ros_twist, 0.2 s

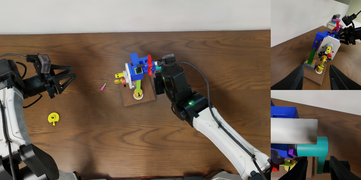R 403 -69 229, 79 17 -60, 22 -97 2, 31. L 368 246 314, 47 -86 -19, -83 -50 25, 35. Camera 50 42 932, 38 -1 -93, -3 -100 0

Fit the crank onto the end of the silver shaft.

right_twist: {linear: {x: 0.000, y: 0.000, z: 0.002}, angular: {x: 0.01, y: -0.02, z: -0.01}}
right_gripper: {position: 0.033}
left_twist: {linear: {x: 0.000, y: 0.000, z: 0.000}, angular: {x: 0.00, y: 0.00, z: 0.00}}
left_gripper: {position: 0.035}
